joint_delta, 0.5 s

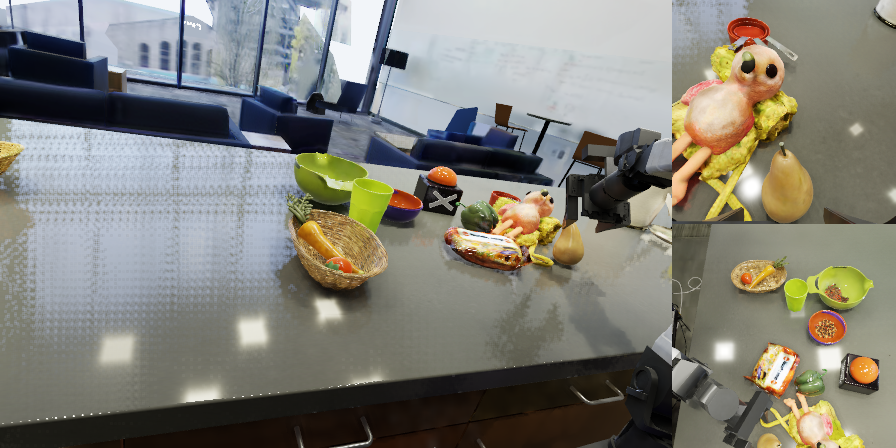R joints -36 101 79 -14 1 -11, 390 -297 106, 64 -49 -60, -50 -85 16, 68. Camera -133 549 344, 83 -39 -40, -33 -92 21

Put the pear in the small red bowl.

R496592547561496489499
